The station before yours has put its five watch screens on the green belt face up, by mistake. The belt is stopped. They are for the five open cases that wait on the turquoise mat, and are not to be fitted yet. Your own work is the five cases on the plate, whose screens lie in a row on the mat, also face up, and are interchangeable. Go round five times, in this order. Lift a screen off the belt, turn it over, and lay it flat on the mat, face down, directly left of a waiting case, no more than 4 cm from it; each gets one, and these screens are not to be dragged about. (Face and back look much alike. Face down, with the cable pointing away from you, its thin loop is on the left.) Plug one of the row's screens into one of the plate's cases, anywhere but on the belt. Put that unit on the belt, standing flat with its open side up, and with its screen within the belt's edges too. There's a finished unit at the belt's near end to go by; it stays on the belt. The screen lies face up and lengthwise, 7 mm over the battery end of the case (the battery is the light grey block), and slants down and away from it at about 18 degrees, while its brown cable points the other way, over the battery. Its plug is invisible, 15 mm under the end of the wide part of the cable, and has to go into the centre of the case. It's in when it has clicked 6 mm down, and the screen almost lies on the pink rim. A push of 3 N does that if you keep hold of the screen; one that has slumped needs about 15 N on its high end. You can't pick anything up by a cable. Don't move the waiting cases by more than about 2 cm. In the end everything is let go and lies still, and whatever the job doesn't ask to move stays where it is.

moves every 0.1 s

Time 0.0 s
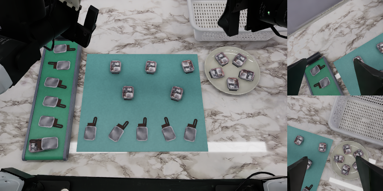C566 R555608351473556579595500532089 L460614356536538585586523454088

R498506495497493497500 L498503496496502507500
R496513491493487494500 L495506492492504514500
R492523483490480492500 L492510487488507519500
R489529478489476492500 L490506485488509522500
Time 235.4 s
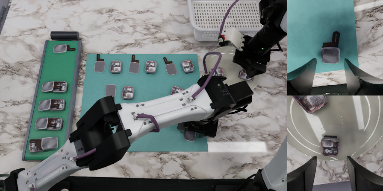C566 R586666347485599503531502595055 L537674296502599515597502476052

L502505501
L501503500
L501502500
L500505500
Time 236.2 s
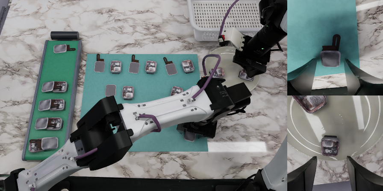C566 R586666347485599503531502595055 L537676296502599515597502476052

L502504501
L502503501
L502504501
L502503501
L502503501
L502503501
R499504498501505501500 L502504501
R499508496501510501500 L502504501
R499510496500509501500 L502504501
R499510495500507501500 L502504501
R498507497500504501500 L502504501
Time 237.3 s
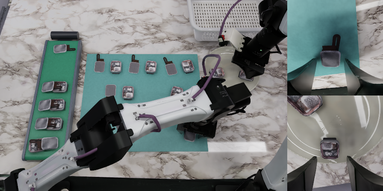C566 R586668347486599505537501593055 L537676296502599515597502476052

R498509495500503501500 L502503501
R498510495 L502503501
R498512494 L502503501
R498510495 L502503501
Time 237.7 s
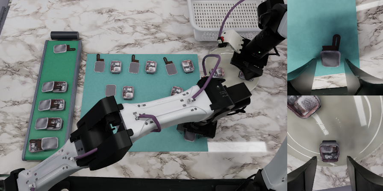C566 R586670347486599505538500592055 L537676296502599515597502476052

R498511496 L502504501
R498512496 L502503501
R498514496 L502504501
R498513494498501501500 L502503501
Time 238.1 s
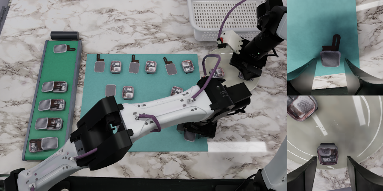C566 R586672347486599507538499592055 L537676296502599515597502476052

R498511493497501501500 L502504501
R498507493498501501500 L502504501
R498506494 L502504501
R498505494 L502503501
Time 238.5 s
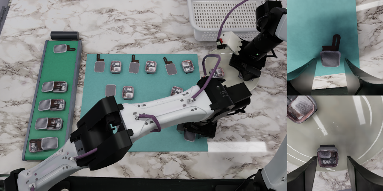C566 R586673347486599506538500592055 L537676296502599515597502476052

R498505493 L502504501
R498504494 L502504501
R498502496 L502504501
L502503501
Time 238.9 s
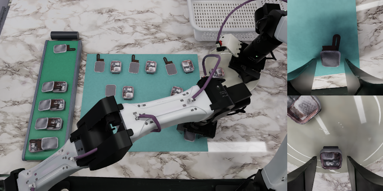C566 R586674346486599505539501592055 L537676296502599515597502476052

L502503501
L502503501
R499499500500500501472 L502503501500499499473
R499499500500500501472 L502503501500499499473
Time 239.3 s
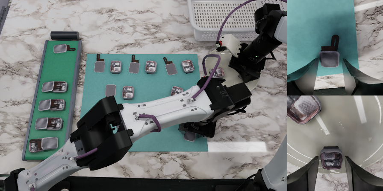C566 R586675345486599504539502592043 L537676296503599515597501476039

R499499500500500501480 L500503500500499500481
R499499500500500501490 L498503500500500501492
R500499500500500501490 L498503500500500501492
R500499500500500500490 L498503500500500501492
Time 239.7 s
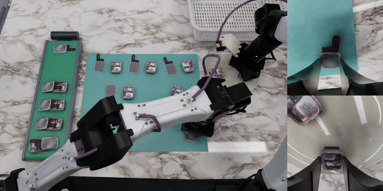C566 R586675345485599505539502592038 L538676296503599515597500476034

L498494500
L498485500
L495470501502503499490
L494456503503507497490
L495455503504508496490
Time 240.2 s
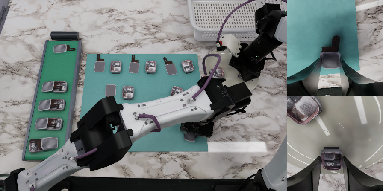C566 R586675345485599505539502592038 L537675296502599515597502475034

R500493501 L484451508505510495490
R500487501 L472451513506511494490
R501481502 L461455516506511494490
R499470502501494500490 L462461522507511491490
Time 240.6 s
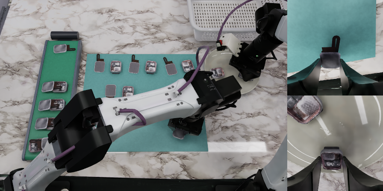C566 R586673346484599504539502592038 L526668297502599516595503468034

R498462501501489499490 L465467524508512490490
R496456499500484499490 L467472523509514490490
R483459492500480499490 L468475522509514490490
R470463487500478499490 L469475522509515490490
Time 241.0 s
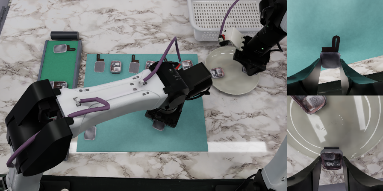C566 R585666346484599502530503595038 L511665303506598519592502461034

R458469482500476499490 L469475523509515490490
R452477480500476500490 L470474522509515489490
R453485479499477500490 L469476521508515490490
R456492477498478500490 L469477519508515490490
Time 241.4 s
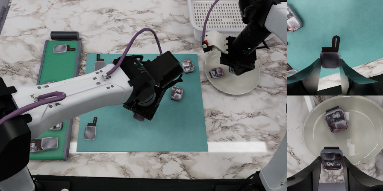C566 R571660343484599499509503600038 L497663309511597523588501453034

R469494483499484500490 L483478515507513491490
R468494483500484500490 L483480514507513491490
R466492483500483501490 L481480515507514491490
R459491482501481501490 L471481516507515492490
